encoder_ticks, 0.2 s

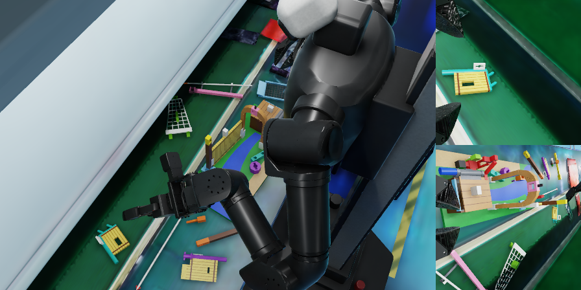R joints 6 -105 59 -104 -46 -46 27, 234 -317 189, 26 78 -57, 95 -31 0, 22. L joints 24 35 -8 -141 -30 74 -17, 379 382 140, 68 27 -68, -38 -67 -64, 84. Camera -68 731 1265, 26 -50 -83, -89 -46 0
2115,852,2724,869,1524,1520,2352,22,2322,2449,1962,447,1710,2886,1853,84

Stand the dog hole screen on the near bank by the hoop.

2115,852,2724,869,1524,1520,2352,22,2284,2429,2062,506,1760,2867,1731,84
